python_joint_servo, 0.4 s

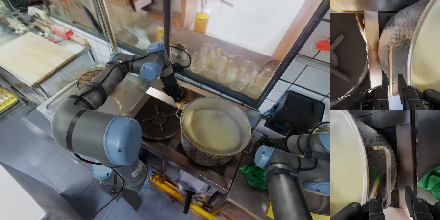R joints -79 -80 -124 -50 112 16, 446 -253 231, 18 42 -89, -1 -90 -43, 32. L joints -73 -87 -107 -85 67 20, 472 205 255, -1 -42 -91, -2 -91 42, 16. Camera -88 -62 1006, 50 31 -81, 53 -85 0
right.servo_j([-1.384, -1.392, -2.159, -0.872, 1.961, 0.288])
right.gripper.move(0.032)
left.servo_j([-1.269, -1.513, -1.860, -1.482, 1.163, 0.345])
left.gripper.move(0.016)

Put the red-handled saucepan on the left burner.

left.servo_j([-1.130, -1.578, -1.742, -1.515, 1.217, 0.311])
left.gripper.move(0.015)
